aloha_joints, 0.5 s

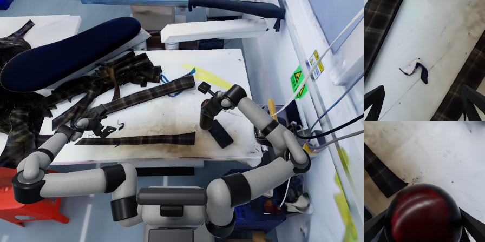R joints -68 62 -44 -118 66 71 -24, 450 -142 202, 28 34 -90, 78 -63 0, 68. L joints -12 118 -22 -121 70 -2 -40, 420 344 97, 46 -54 -71, -76 -65 0, 89. Camera -109 -29 1057, 49 1 -87, 1 -100 0
[-0.217, 2.060, -0.386, -2.113, 1.225, -0.030, -0.700, 0.99, -1.186, 1.080, -0.767, -2.053, 1.147, 1.235, -0.416, 0.76]

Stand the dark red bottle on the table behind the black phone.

[-0.218, 2.061, -0.387, -2.113, 1.226, -0.030, -0.702, 1.00, -1.237, 0.925, -0.793, -1.777, 0.932, 1.213, -0.602, 0.31]
